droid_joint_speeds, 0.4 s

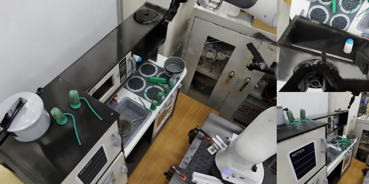R joints -18 -7 -11 -102 13 107 -49, 528 -234 411, 31 9 -95, -29 96 0, 56. Camera 215 506 964, 31 -50 -81, -85 -53 0

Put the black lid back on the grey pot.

[0.05, 0.39, 0.03, 0.61, -0.09, -0.15, 0.63, 0.36]
